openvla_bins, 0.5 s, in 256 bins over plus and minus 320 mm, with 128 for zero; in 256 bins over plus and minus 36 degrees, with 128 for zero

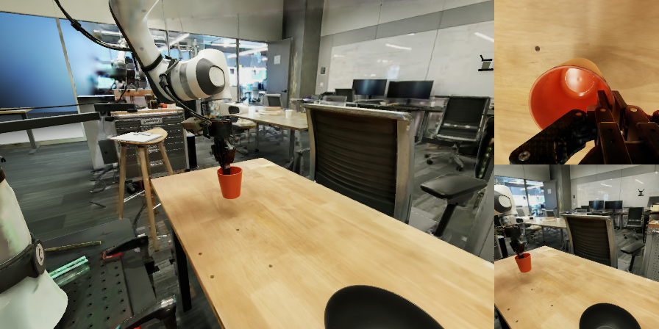R -68 22 716, 10 97 22, -51 -14 85, 6. Camera 395, 0 -94 -33

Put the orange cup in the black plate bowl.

156 140 85 127 128 128 0
